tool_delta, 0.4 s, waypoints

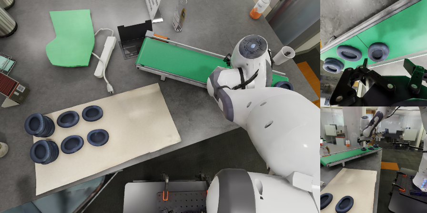R 422 645 404, 40 87 31, -69 6 72, 88. Camera 818, 9 94 32, 100 -9 0

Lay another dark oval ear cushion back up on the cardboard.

R479485509501494513501
